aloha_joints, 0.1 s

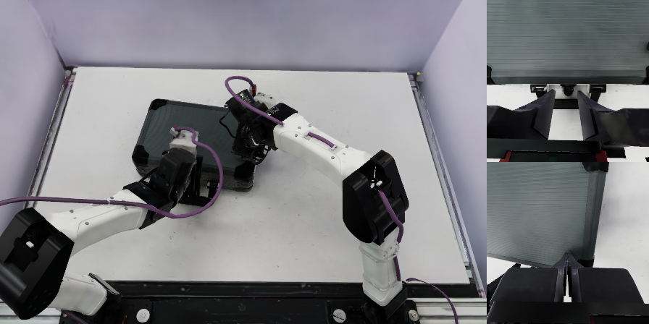R joints 39 116 98 -44 10 49, 376 3 116, 47 17 -86, -15 -95 -27, 0. L joints -36 80 39 2 -21 -16, 323 137 88, 79 -13 -60, -17 -99 0, 41. Camera -164 9 954, 52 -1 -85, 0 -100 1
[-0.629, 1.405, 0.675, 0.036, -0.366, -0.285, 0.45, 0.681, 2.030, 1.714, -0.761, 0.176, 0.863, 0.00]

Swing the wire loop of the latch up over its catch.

[-0.655, 1.414, 0.604, 0.082, -0.381, -0.322, 0.48, 0.680, 2.041, 1.711, -0.768, 0.190, 0.860, 0.00]
